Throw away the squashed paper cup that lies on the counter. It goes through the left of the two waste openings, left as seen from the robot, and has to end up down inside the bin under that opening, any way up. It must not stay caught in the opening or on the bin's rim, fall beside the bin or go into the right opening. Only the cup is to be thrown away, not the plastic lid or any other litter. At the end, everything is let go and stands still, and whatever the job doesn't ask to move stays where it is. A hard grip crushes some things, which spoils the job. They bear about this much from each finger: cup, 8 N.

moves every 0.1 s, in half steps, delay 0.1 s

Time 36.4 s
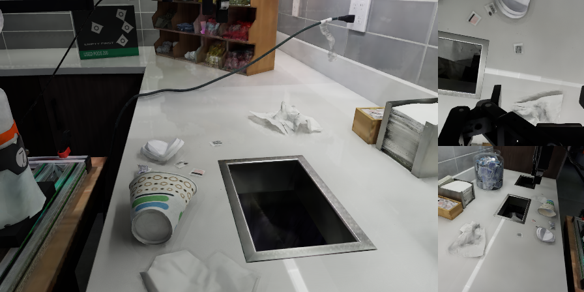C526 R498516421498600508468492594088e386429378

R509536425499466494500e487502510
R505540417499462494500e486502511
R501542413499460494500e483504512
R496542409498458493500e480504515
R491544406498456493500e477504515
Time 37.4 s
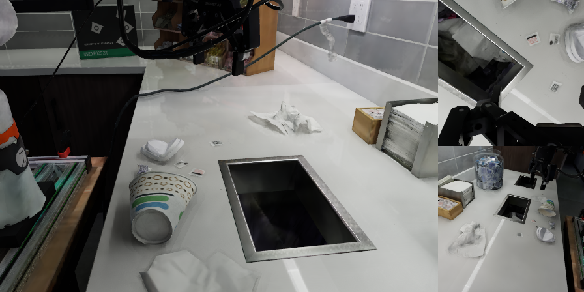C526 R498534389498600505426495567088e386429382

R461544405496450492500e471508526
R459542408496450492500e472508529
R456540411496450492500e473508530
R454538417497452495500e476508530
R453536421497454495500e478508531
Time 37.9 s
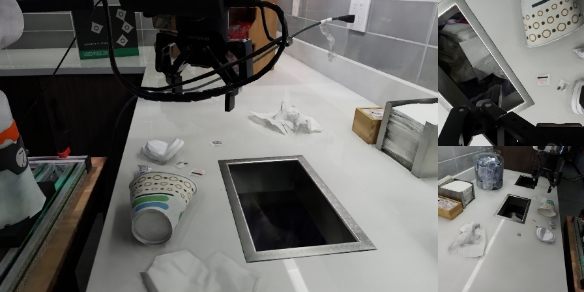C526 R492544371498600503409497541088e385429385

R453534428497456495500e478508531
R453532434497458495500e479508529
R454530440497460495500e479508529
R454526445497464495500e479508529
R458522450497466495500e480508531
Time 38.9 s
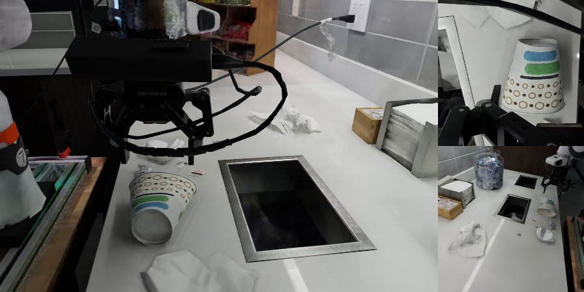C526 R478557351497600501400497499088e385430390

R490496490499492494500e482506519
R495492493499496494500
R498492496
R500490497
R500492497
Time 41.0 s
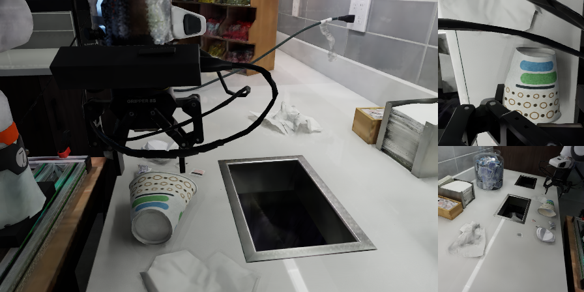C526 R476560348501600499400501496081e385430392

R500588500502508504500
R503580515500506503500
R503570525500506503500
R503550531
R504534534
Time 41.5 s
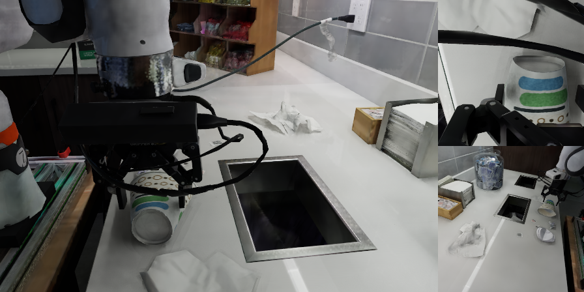C526 R475573349500600500400500499081e397428385

R505520529
R506514528
R504514524
R502518520
R501522518
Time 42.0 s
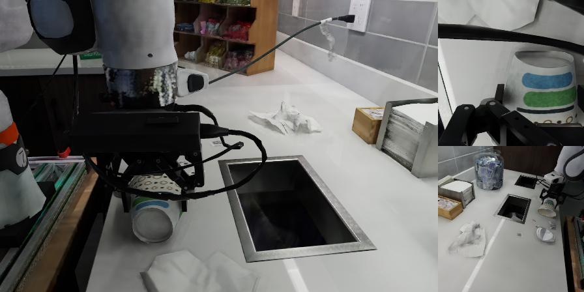C526 R476576351500600499400500499082e401428384

R499526517
R499526517
R499524517
R498488519
R498452519
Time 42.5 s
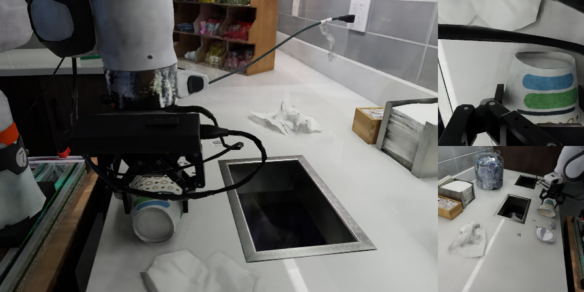C526 R476577351501600499400501499082e400428384

R508412522
R522374523
R523390519
R513422516
R500460516
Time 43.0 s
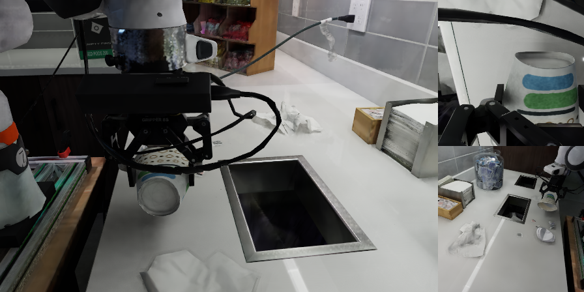C526 R479564353500600499400500499082e391429389

R494484513
R494492513
R497494510
R498492506
R502492501
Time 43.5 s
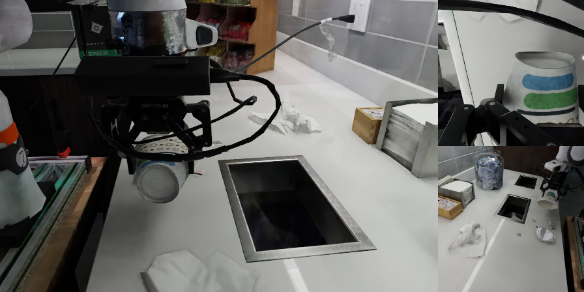C526 R478562355500600500400500500082e387430391

R501494498
R503496497
hold
hold
hold
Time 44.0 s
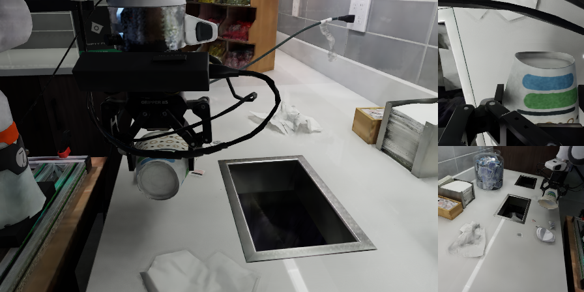C526 R479561355500600500400500501082e386430391

hold
R525500507
R550500517
R574500529
R590504534
R598510538
R602514539
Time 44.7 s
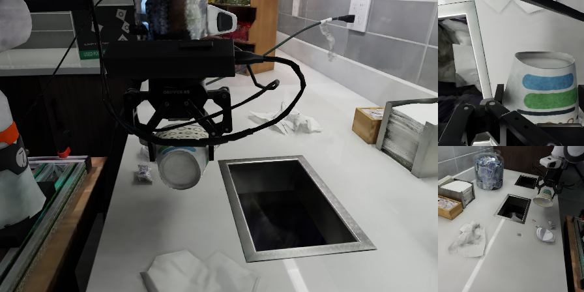C526 R487558358501600499400501501082e391429389

R605518539
R607522540
R608528538
R608532538
R608536538
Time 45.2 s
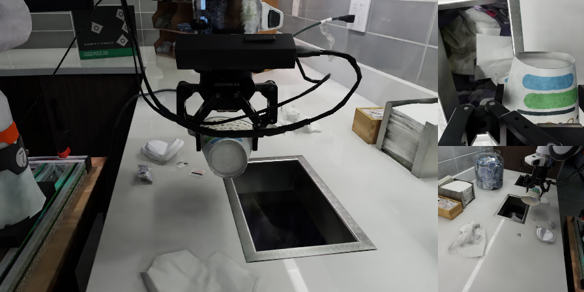C526 R504558365500600498400500501082e405428384

R602550536
R590558532
R578562527
R567560526
R558550524
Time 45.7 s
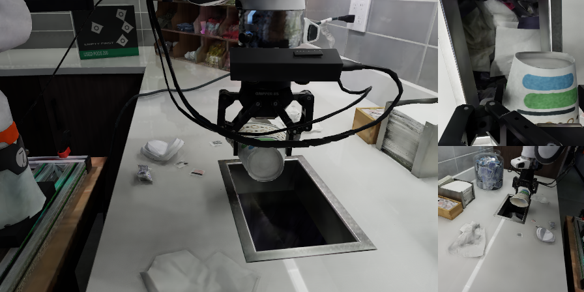C526 R517564370499600498400499501082e420431377

R545546521
R533542519
R526538516
R521536515
R520536514
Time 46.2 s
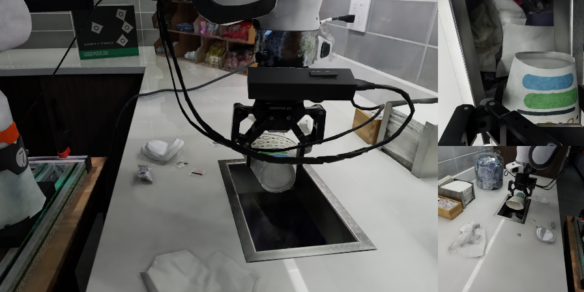C526 R522569371498600499400498501082e428433373

R520536514
R518534512
R517528514
R517522511
R515518510
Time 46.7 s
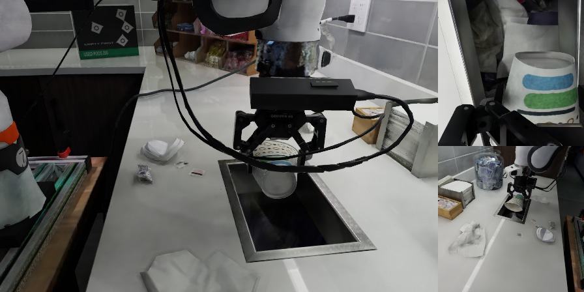C526 R523572372498600499400498501082e431435372

R515516510
R512516510
R511514509
R506510505
R503506503
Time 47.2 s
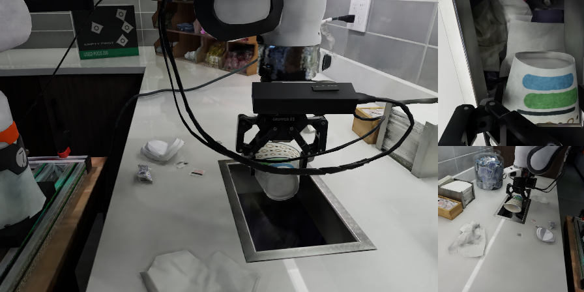C526 R524574373499600500400499501082e432435371

hold
hold
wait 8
R498494499500500500506
R498490499500500500506
R498454499500500500505
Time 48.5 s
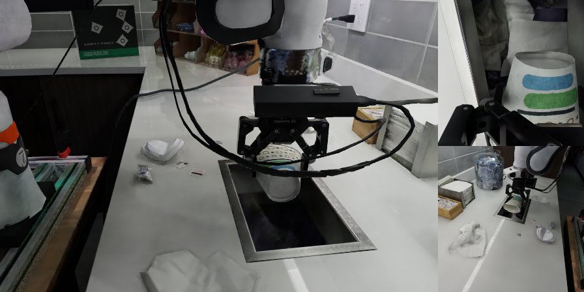C526 R525575373500600500400500501085e433435371

R498418499
R494378501
R490350502
R486380504
R483424505
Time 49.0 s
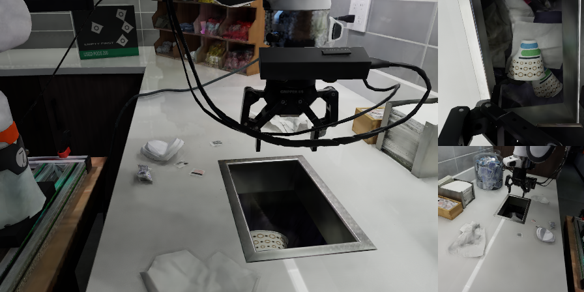C526 R527560372501600498400501502088e426433374

R482468506505496504500
R484496507506496505500
R487506507506496505500
R488506506507496503500
R491506505506496502500
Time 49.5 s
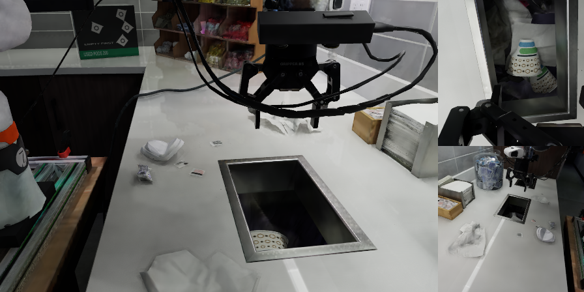C526 R526553372501600498400501502088e420431377

R493504502
R496502502
hold
hold
hold
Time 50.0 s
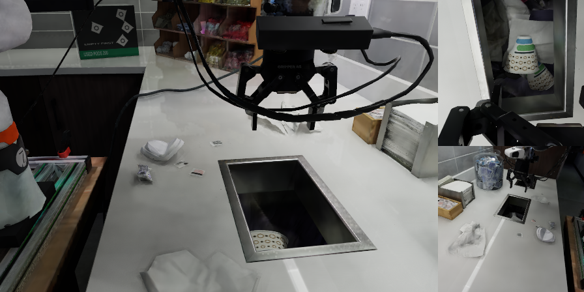C526 R525553373500600500400500500088e420431377

hold
hold
hold
hold
hold
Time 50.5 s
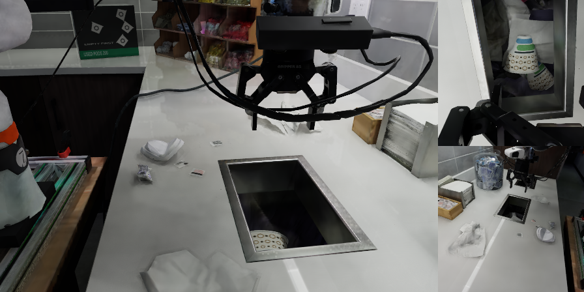C526 R525553373500600500400500500088e420431377

hold
hold
hold
hold
hold
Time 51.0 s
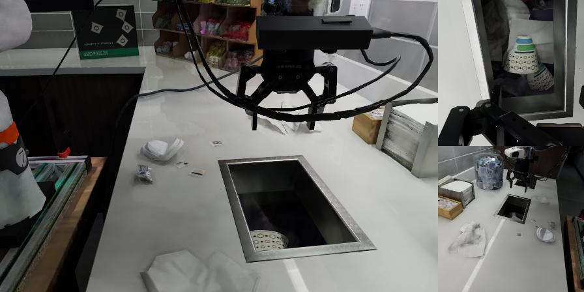C526 R525553373500600500400500500088e420431377

hold
hold
hold
hold
hold
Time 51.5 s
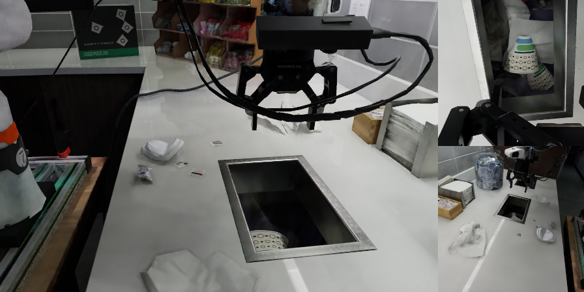C526 R525553373500600500400500500088e420431377

done
